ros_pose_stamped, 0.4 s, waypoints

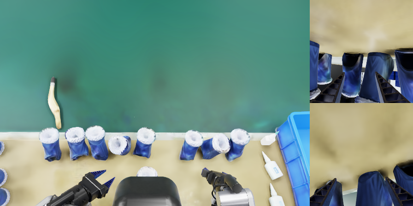R 285 -330 50, 47 3 -88, 21 97 14, 83. L 267 151 72, 56 -57 -60, 62 77 -15, 54. Camera 17 -31 1277, 45 -2 -89, -1 -100 2
right_pose: {position: {x: 0.2852, y: -0.3302, z: 0.0502}, orientation: {x: 0.121, y: 0.962, z: 0.044, w: 0.239}}
right_gripper: {position: 0.0830}
left_pose: {position: {x: 0.2674, y: 0.1507, z: 0.0718}, orientation: {x: 0.267, y: 0.855, z: -0.208, w: 0.393}}
left_gripper: {position: 0.0539}

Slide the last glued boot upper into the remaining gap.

right_pose: {position: {x: 0.2852, y: -0.3302, z: 0.0502}, orientation: {x: 0.121, y: 0.962, z: 0.045, w: 0.239}}
left_pose: {position: {x: 0.2180, y: 0.0709, z: 0.0470}, orientation: {x: 0.378, y: 0.863, z: -0.267, w: 0.200}}
left_gripper: {position: 0.0525}
